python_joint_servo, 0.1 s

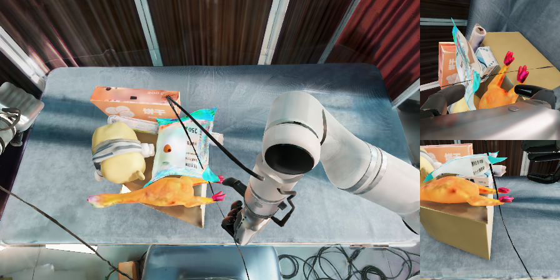R joints 84 -67 71 -80 117 106 -330, 333 -64 310, 71 39 -58, -51 -27 -82, 63, tips 1 86 127, -8 138 145, -16 79 91, -33 80 78, -49 79 65. L joints -56 -30 -31 -101 -49 31 137, 496 410 358, 2 44 -90, 100 -7 -2, 67, tips -10 84 134, 1 138 151, 11 78 90, 26 80 78, 42 87 67. Camera 180 -25 856, 47 1 -88, -3 -100 -2
right.servo_j([1.471, -1.176, 1.238, -1.394, 2.042, 1.853, -5.757])
right.gripper.move(0.063)
right.move_thumb(0.001, 0.086, 0.127)
right.move_index(-0.008, 0.138, 0.145)
right.move_middle(-0.016, 0.079, 0.091)
right.move_ring(-0.033, 0.080, 0.078)
right.move_little(-0.049, 0.079, 0.065)
left.servo_j([-0.981, -0.529, -0.535, -1.762, -0.851, 0.544, 2.397])
left.gripper.move(0.067)
left.move_thumb(-0.010, 0.084, 0.134)
left.move_index(0.001, 0.138, 0.151)
left.move_middle(0.011, 0.078, 0.090)
left.move_ring(0.026, 0.080, 0.078)
left.move_little(0.042, 0.087, 0.067)

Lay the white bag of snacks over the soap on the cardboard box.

right.servo_j([1.395, -1.113, 1.275, -1.458, 2.076, 1.872, -5.771])
right.gripper.move(0.070)
right.move_index(-0.008, 0.137, 0.145)
left.gripper.move(0.072)
left.move_thumb(-0.010, 0.084, 0.133)
left.move_index(0.001, 0.137, 0.151)
